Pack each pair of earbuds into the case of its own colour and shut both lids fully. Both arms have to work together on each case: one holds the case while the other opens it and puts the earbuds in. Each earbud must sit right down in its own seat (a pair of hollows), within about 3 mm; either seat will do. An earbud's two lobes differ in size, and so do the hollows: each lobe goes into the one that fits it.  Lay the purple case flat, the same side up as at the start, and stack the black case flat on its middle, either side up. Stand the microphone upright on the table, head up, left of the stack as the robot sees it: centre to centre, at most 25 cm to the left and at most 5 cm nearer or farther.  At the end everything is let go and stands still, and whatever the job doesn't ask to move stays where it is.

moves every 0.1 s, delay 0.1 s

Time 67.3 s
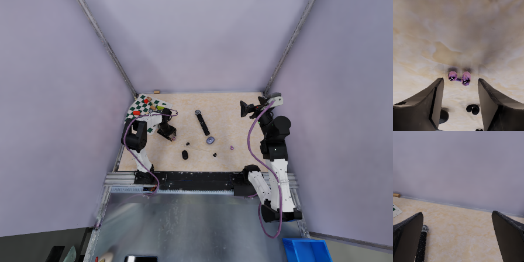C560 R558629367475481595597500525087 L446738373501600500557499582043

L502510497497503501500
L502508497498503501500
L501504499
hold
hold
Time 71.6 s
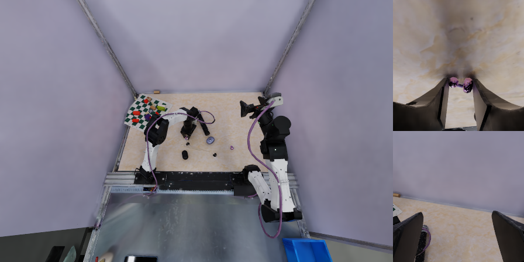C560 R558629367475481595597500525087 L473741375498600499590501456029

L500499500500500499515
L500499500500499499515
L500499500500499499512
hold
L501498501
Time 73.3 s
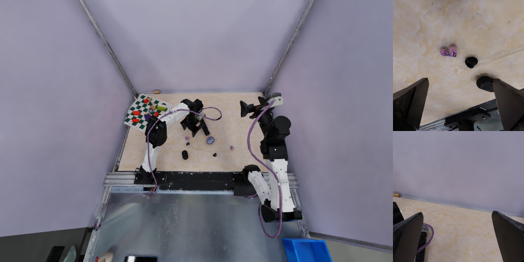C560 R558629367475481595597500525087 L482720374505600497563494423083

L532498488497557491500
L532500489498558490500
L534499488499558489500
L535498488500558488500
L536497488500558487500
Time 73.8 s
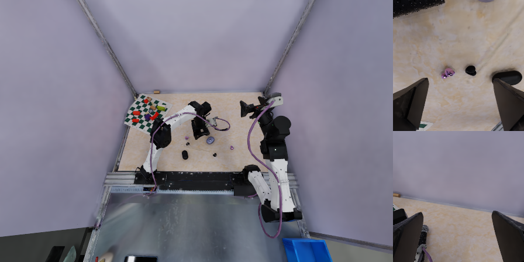C560 R558629367475481595597500525087 L493721371512599491509489401083

L536497488501558486500
L536498487501558485500
L532505488500551487500
L529511489500544488500
L521516491499530491500
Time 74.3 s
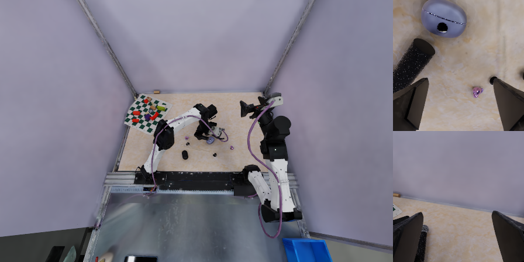C560 R558629367475481595597500525087 L505722368519597482443496418083

L514519492499519494500
L509515493498511496500
L508510494499507497500
L508503494499504497500
L507503493498503498500
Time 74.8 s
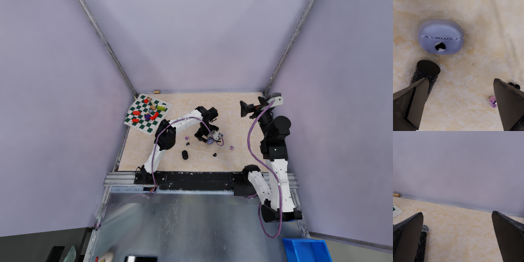C560 R558629367475481595597500525087 L506726367519596480432498427083

L505501492498503499500
L506500493498503499500
L505500493498502499500
L503500495
L501500498
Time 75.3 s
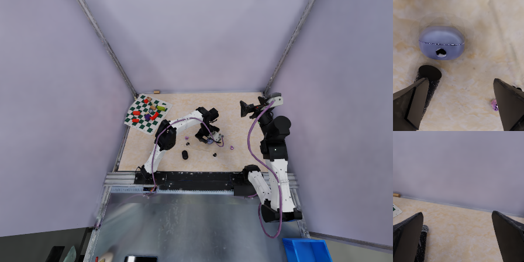C560 R558629367475481595597500525087 L508726366520596478430498428083

hold
hold
hold
hold
L501498502
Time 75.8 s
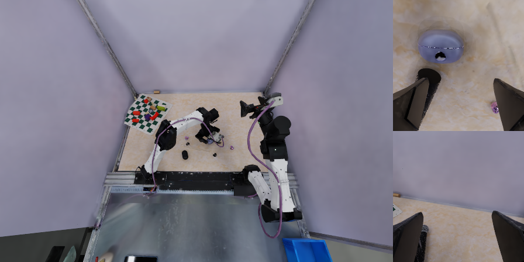C560 R558629367475481595597500525087 L508727365520595477430498429083

L501498501
hold
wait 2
L505505501500501500500
L511510502500502500500
L518518502500503500500
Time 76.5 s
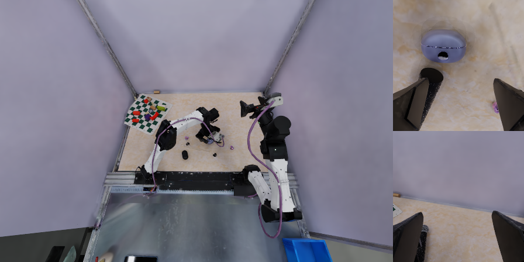C560 R558629367475481595597500525087 L510727366521595478430499429083

L519522500500504501500
L518521499500504501500
L514515499500504500500
L509511501
L505509502
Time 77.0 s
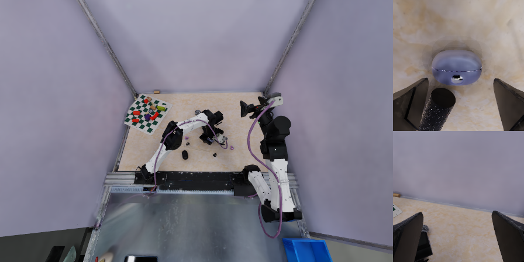C560 R558629367475481595597500525087 L515734366519595476427497431083

L504510501
L503511501
L503512501
L502514500
L501516499
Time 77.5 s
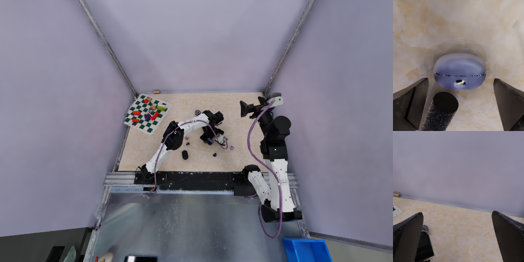C560 R558629367475481595597500525087 L516736367519595476427498432083

L500515498
L499513498
L499510498
L499508498
L499508497
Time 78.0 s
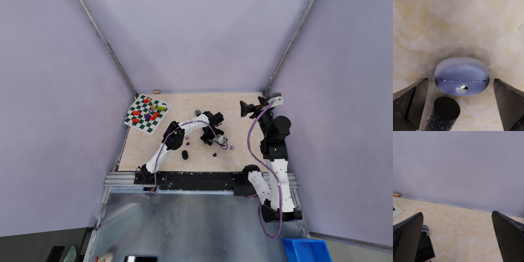C560 R558629367475481595597500525087 L517738367519595477427498432083

L499507497
L499506498
L500503499
hold
hold
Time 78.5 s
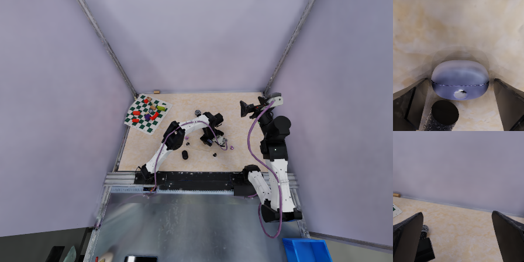C560 R558629367475481595597500525087 L516740367519595476427498432083

hold
hold
L499501499500500501460
L499501499500500501460
L499501499500500501460
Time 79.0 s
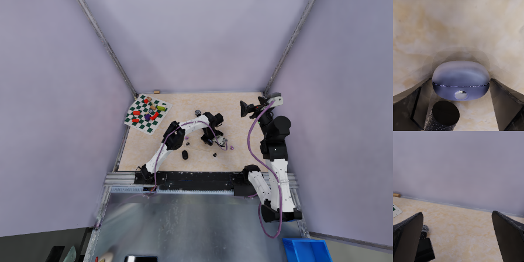C560 R558629367475481595597500525087 L516740366519595476426498432065

L499500500500500501460
L499500500500500500460
L499500500500500500460
L499492500
L499483500
R493503501495497501464 L496465500499495497490
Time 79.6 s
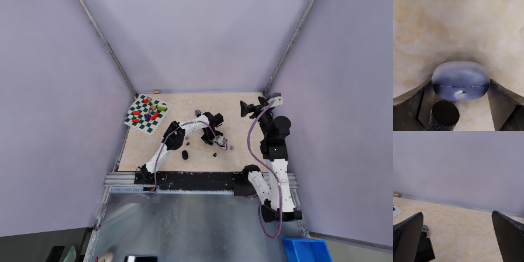C560 R558629367475481595597500525087 L516740366519595476426498432065

R486506502489494502464 L494448501499491494490
R469514503476487505474 L486433503497481486490
R457521503466482508500 L480417503496472478490
R447531502456479510500 L470404506494463469490
R444543500449478510500 L471398513494458463490
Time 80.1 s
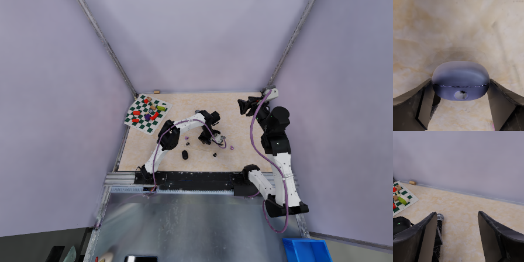C560 R549630369464497593593510536052 L509730363526593473436496423065

R443550496445479509500 L474398515493458458490
R443551492443480508500 L476401512491460456490
R443551488442482507500 L474405509489465454490
R444544483443484506500 L472404507489469453490
R445540481443486505500 L479415506491477459490
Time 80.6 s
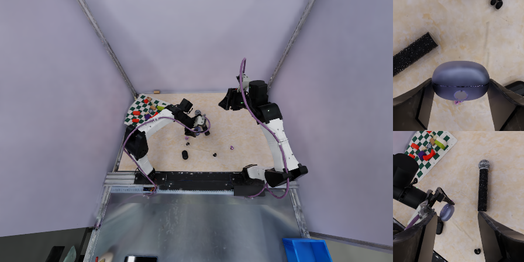C560 R527646375441546566580544541052 L492701366570571490483503402065

R445539481442488503500 L486426504494485466490
R449537480443490501500 L498447502497493476490
R453534478445492499500 L502466501499498484490
R463529475455494498500 L503477501500499490490
R470523474463496498500 L502479502502499492490
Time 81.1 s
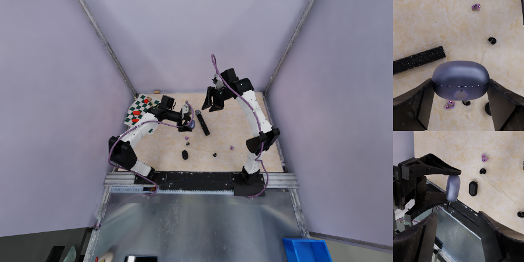C560 R505661377433572519575565516052 L487685367588548499501496400065

R477519473475498498500 L501480503503499493490
R479515478485499500500 L500481503504499494490
R483512483491500501500 L499482503504499495490
R485511488495500502500 L499485501504500496490
R491498493499500503500 L500491500503500498490
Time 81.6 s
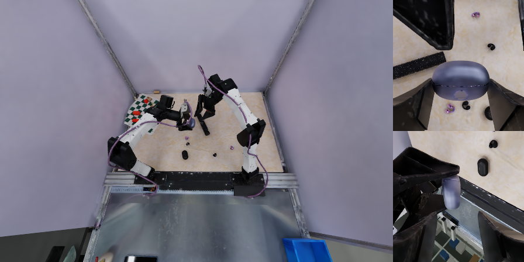C560 R495674372437577496577563499052 L487680367590543500502497400065

R495490494501500504500 L500497501
R498485493502500504500 L500502501
R500486492501500503500 L500503501
R500486491501500503500 L500503501
R501487490 L500503501
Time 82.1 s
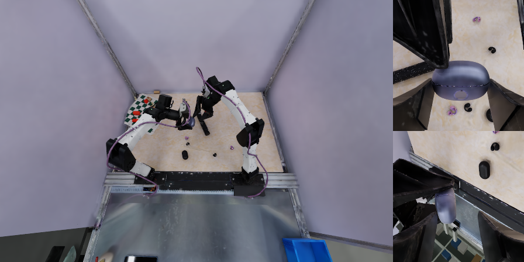C560 R494674373436577498577564499052 L487679367591541501501499400065

R501488491 L500503501
R501490493 L500503501
R500496496 L500503501
R499501499 L500503501
R499504500 L500503501
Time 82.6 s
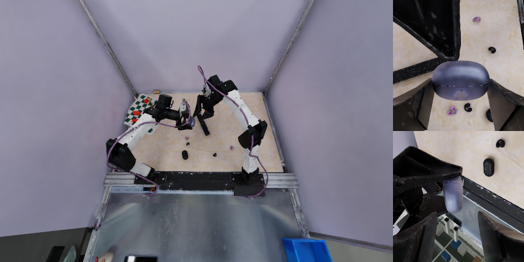C560 R494670370434575499575566500052 L487679367591541501501499400065

R500504500 L500502501
R500504500 L500502501
R500504501 L500502501
R500503501 L500502501
R500503501 L500502501
R500502501
R500502501
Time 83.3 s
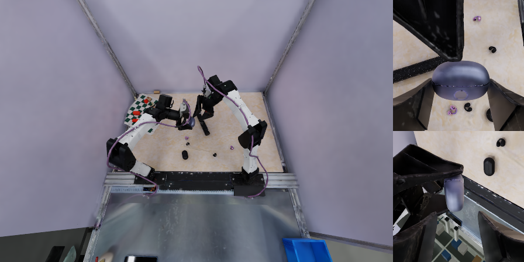C560 R494670370434575498575566500052 L487680368591542501502498400065

R500502501
R500502501
R495505499501499499500
R491508498502499498500
R491508498502499498500
R490509500503500498500
R492509504504501498500
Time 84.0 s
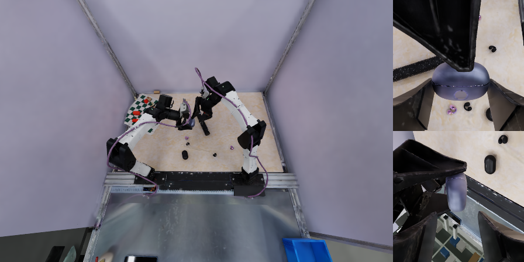C560 R491672368434575496575566502052 L487680368591542501502498400065

R493509506505501498500
R492508506505501498500
R493507506505501498500
R493508506504502499500
R494509506503502499500
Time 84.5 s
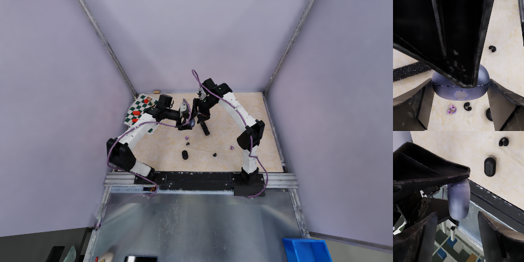C560 R489674367435576497576565503052 L487680368591542501502498400065

R496508507503502499500
R497502507504502499500
R498501507504502500500
R499501506504502499500
R499501506503501500500
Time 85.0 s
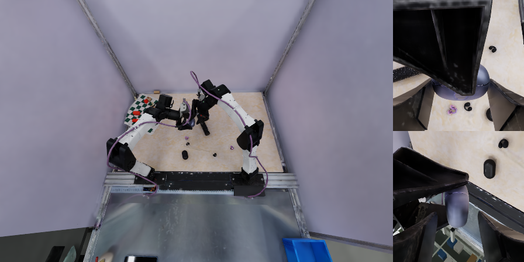C560 R488676368436577497577564503052 L487680368591542501502498400065

R500500505503501499500
R500500504
R500500503
R500499502
hold
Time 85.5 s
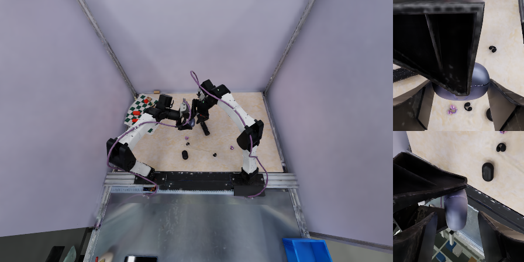C560 R488676369437577499577563504052 L487680368591542501502498400065

hold
hold
R500499500500500501470
R500499500500500501470
R500499500500500501479
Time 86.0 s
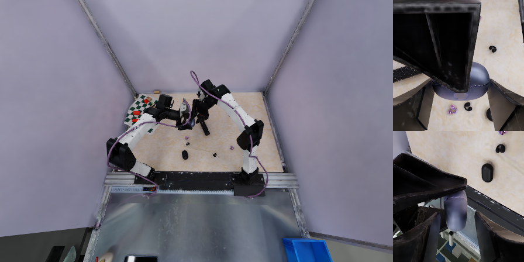C560 R488676369437577500577563504036 L487680368591542501502498400065

R501500500500500500495
R501500500500500500495
R501500500500500500495
R501500500500500500505
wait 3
R501499499500500504500 L500500499500500497490
R501499499500499509500 L500499499500500494490
R502498499499499515500 L500498499500500491490
R502494499499498519500 L500495500501500487490
